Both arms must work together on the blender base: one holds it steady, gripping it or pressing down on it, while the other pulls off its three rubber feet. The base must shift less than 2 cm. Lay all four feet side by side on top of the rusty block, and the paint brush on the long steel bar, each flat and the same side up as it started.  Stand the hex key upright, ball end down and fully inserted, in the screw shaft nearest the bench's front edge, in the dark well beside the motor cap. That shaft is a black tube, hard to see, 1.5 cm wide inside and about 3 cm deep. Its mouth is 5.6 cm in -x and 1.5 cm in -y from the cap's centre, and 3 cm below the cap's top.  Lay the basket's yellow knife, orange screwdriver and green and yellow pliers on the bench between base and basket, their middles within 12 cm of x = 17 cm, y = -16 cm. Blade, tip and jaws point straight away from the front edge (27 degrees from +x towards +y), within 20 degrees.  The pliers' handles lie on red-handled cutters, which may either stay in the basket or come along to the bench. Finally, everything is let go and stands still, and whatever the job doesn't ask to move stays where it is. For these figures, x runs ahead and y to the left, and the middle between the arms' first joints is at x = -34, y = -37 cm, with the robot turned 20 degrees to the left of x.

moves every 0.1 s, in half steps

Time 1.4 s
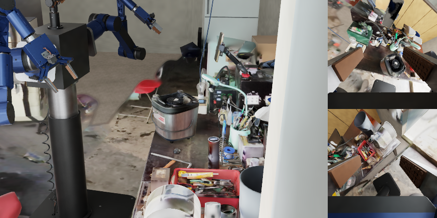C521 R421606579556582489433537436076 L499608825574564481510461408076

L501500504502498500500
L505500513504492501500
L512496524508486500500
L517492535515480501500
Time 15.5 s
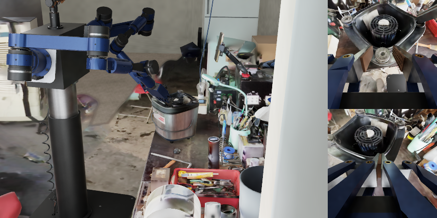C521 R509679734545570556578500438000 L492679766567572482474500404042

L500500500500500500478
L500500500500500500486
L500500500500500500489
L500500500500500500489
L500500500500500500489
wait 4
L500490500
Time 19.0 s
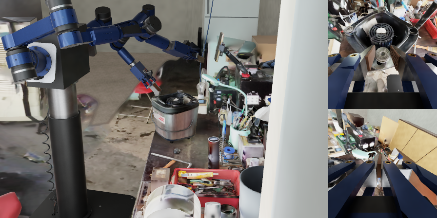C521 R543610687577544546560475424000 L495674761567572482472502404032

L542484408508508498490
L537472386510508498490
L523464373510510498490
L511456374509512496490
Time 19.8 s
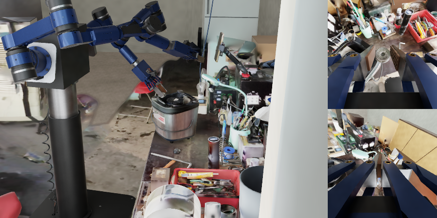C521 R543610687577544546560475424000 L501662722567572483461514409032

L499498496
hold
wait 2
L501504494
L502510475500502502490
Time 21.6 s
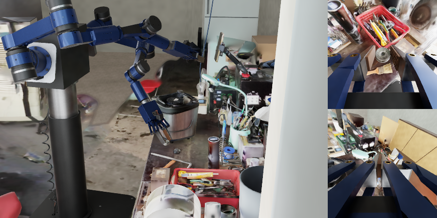C521 R543610687577544546560475424000 L504695653548574452430499428032

L489558420495516497490
L486552433495514497490
L487546446495512495490
L488540458497512495490
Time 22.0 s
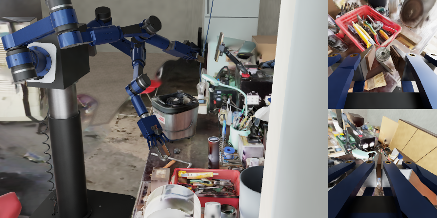C521 R543610687577544546560475424000 L502705639545570444423499437032

L486532468497510497490
L491522478498506499490
L493512489
L497504497
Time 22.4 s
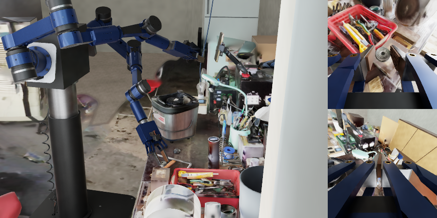C521 R543610687577544546560475424000 L501709635544568442420500440032

hold
hold
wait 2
L505514503
L515538511
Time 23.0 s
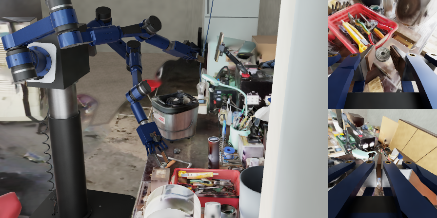C521 R543610687577544546560475424000 L502711635544568441420499440032

L518544514
L508524508
L500504502
hold
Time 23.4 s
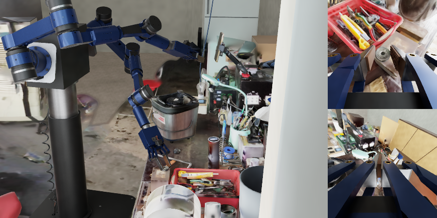C521 R543610687577544546560475424000 L503716636543569442420499440032

hold
hold
hold
L500500500500500498514
L500500500500500498511
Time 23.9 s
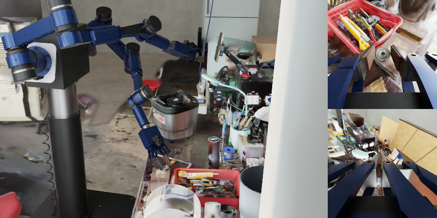C521 R543610687577544546560475424000 L503715636544568441420500440037

L500500500500500500508
L500500500
L500502500
hold
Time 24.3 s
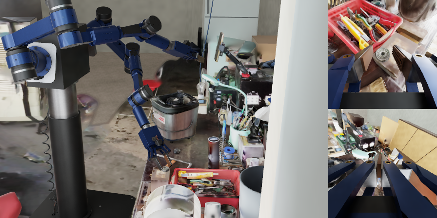C521 R543610687577544546560475424000 L504715636544568441420500440041

hold
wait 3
L503490495
L509472486497502497500
L510470483497502495500
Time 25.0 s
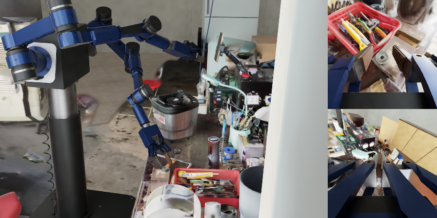C521 R543610687577544546560475424000 L504712635544567440420500441041

L502486491
L501496498
hold
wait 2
L501498504
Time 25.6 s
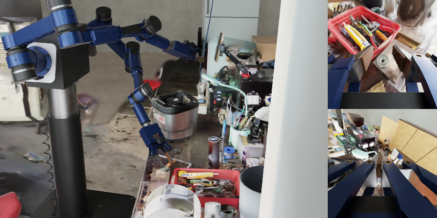C521 R543610687577544546560475424000 L505711634545566440419501441041

L508496515502498500500
L519492528506494501500
L529486543508492500500
L532480556508490500500
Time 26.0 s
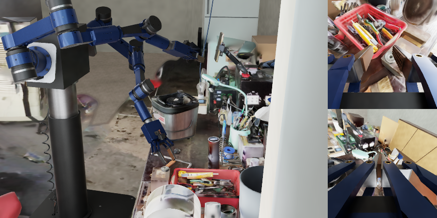C521 R543610687577544546560475424000 L508709641547569445422503437041

L537474571510486500500
L541466585512486499500
L542458597512484499500
L541450612512482497500
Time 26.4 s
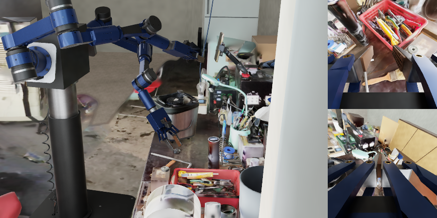C521 R543610687577544546560475424000 L516701661553574458431510429041

L537444621513482495500
L535440629513482493500
L527436633513482493500
L521432639512480491500
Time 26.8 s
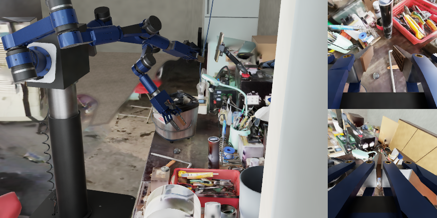C521 R543610687577544546560475424000 L522689690562574475443521421041

L516430636510482489500
L509434632510484489500
L505436626510484489500
L502442613508486490500
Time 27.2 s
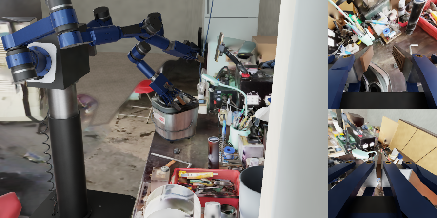C521 R543610687577544546560475424000 L524675719570570489455532417041

L498450597506486490500
L496458579504490493500
L495470557503494495500
L498482533
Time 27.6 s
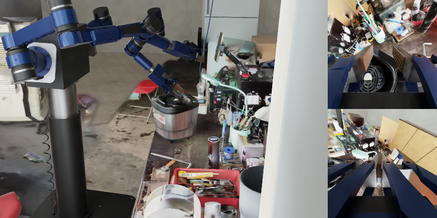C521 R543610687577544546560475424000 L523667734574567496462536415041

L500494510
hold
hold
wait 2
L511504504496496499500
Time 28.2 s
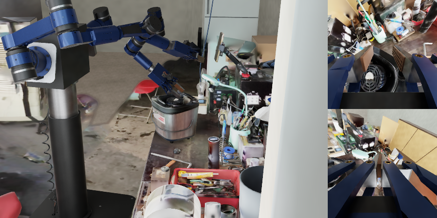C521 R543610687577544546560475424000 L523666735574567496463536414041

L539512516479492499500
L566520534465486498500
L579522557458482498500
L574520569460486497500
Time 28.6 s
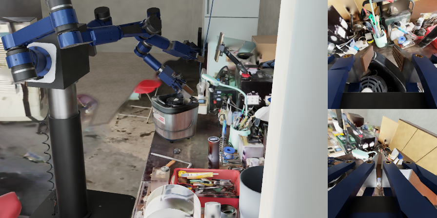C521 R543610687577544546560475424000 L537670742576563485472511404041

L556516571469488497500
L533510552484492500500
L512504524
L503500505
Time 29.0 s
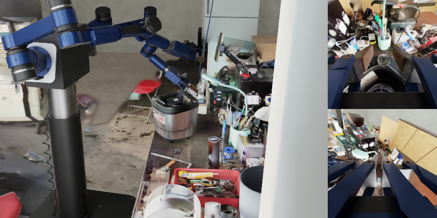C521 R543610687577544546560475424000 L544671751578560482477500403041

L500500500
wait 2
R497518513500498502500
R484570547498494511500
R464632589497490521500
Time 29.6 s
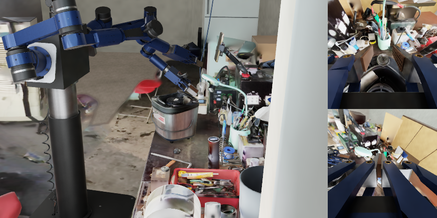C521 R541620694573548548563478426000 L543671750578560482477500403041

R438676621496486528500
R410700639496482534500
R387698640496482534500
R381674629499484531500
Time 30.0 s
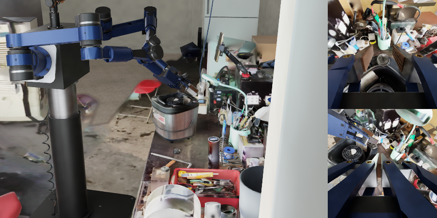C521 R521661722553565554575493434000 L543671750578560482477500403041

R393632603500486525500
R428578562499492515500
R471528523499498506500
R495506503
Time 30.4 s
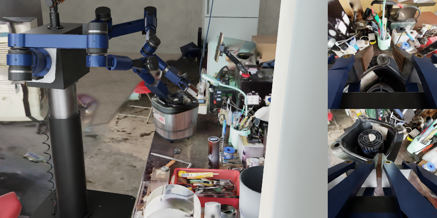C521 R509675734544570556579500438000 L543671750578560482477500403041

hold
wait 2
R500510500
R500528500
R500532500
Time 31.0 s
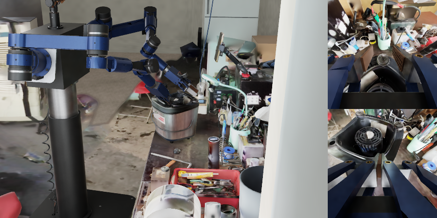C521 R509679733544570556578500438000 L543671750578560482477500403041

R498516500
R498504500
R502508501
hold
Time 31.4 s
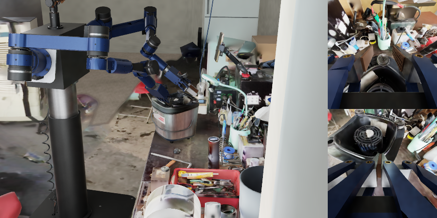C521 R510679734544570556578500438000 L543671750578560482477500403041

hold
hold
L500516500
L500544500
L498550500
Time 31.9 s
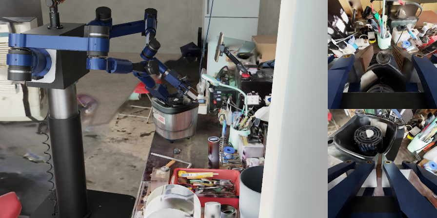C521 R510679734544570556578500438000 L544677751578560482477500403041

L496528501
L498506500
hold
hold
hold
